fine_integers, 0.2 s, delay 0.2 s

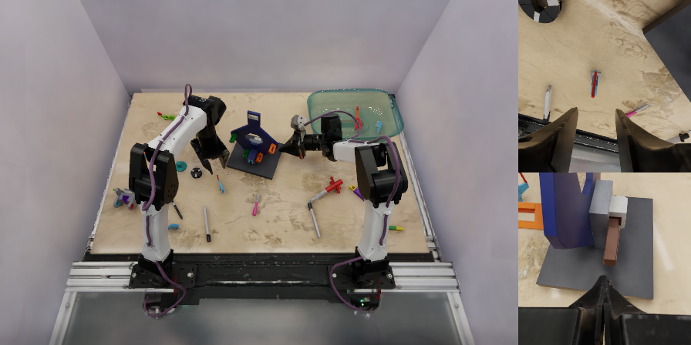R 432 -72 72, 17 95 -26, 98 -18 -3, 0. L 338 155 100, -7 2 -100, 51 -86 -5, 40. Camera -155 12 954, 48 0 -87, 0 -100 0
43152,-7187,7223,-15583,-12664,-11671,0,33776,15538,10011,-29880,-8253,896,4032

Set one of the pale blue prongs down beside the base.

43141,-7185,7226,-15565,-12662,-11660,0,31803,15285,9312,-30689,-8239,4191,4042
